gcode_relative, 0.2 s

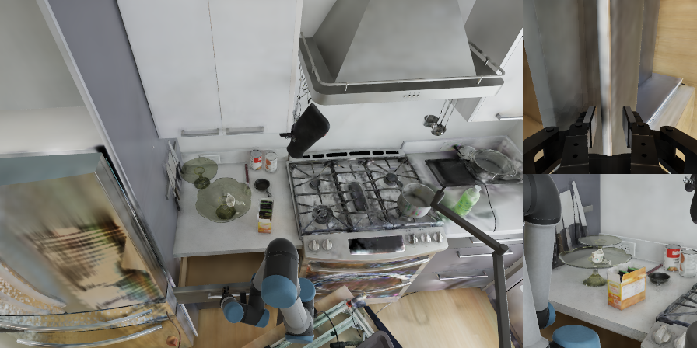R 205 299 -77, 60 -5 -80, -75 34 -57, 26. Camera -434 442 1503, 59 -32 -74, -48 -88 0

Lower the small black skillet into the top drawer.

G91 G1 X-6.5 Y0.2 Z8.7 A-0.1 B-0.1 C0.0 S26.3
